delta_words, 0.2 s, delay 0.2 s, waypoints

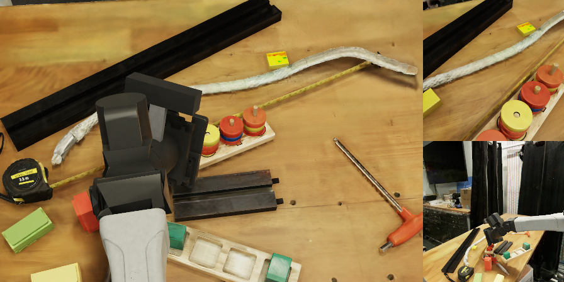R -47 727 426, 31 57 76, 93 -4 -35, 48. Camera 777, 0 85 53, 100 0 0

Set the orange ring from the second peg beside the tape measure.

R down 1 away 8 tipaway 1 open 1
